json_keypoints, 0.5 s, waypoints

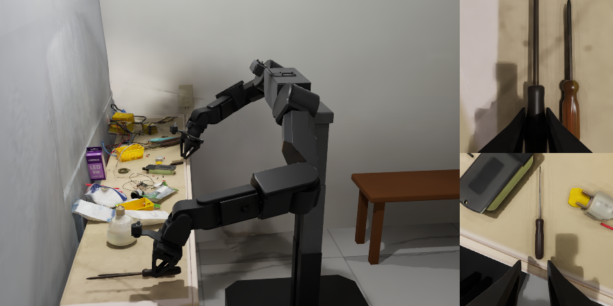R 466 -259 39, 41 16 -90, 37 -93 0, 29. L 554 602 46, 44 1 -90, -1 -100 -1, 23. Base. Camera 484 1768 787, -9 -93 -34, -99 10 0
{"right": {"points": [417.2, -278.6, 147.4, 456.7, -236.4, 39.5, 474.9, -281.7, 39.4]}, "left": {"points": [501.8, 601.5, 154.3, 554.3, 580.8, 46.2, 554.7, 623.9, 46.7]}, "base": [0.0, 0.0, 0.000]}

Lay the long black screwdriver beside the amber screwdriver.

{"right": {"points": [423.6, -277.4, 125.2, 462.9, -235.0, 17.1, 481.3, -281.4, 17.1]}, "left": {"points": [503.2, 601.4, 131.0, 556.3, 592.0, 23.3, 556.4, 612.0, 23.5]}}
